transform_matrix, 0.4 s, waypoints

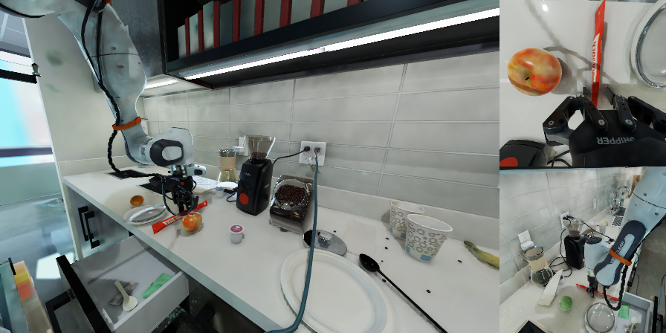R 484 114 11, 1 0 -100, 0 100 0, 46. Camera 91 -410 355, 85 48 -21, 50 -86 4
matrix: -1.000 -0.001 0.013 0.484 -0.001 1.000 -0.001 0.114 -0.013 -0.001 -1.000 0.011; gripper: 0.046

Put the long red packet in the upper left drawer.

matrix: -1.000 -0.001 0.001 0.480 -0.001 1.000 -0.006 0.110 -0.001 -0.006 -1.000 0.013; gripper: 0.000
